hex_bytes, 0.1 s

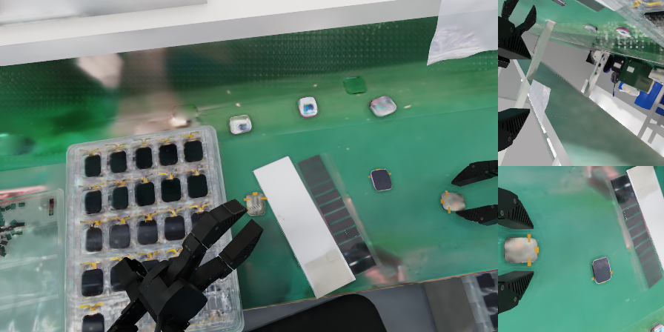R 407 722 219, -50 87 3, 6 -1 100, 55. L -3 560 140, 70 -11 71, -35 -92 20, 64. Camera 753, 0 93 37, 100 0 0

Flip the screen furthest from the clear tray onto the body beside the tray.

7FB80283E8008008008218008008008008008006A2
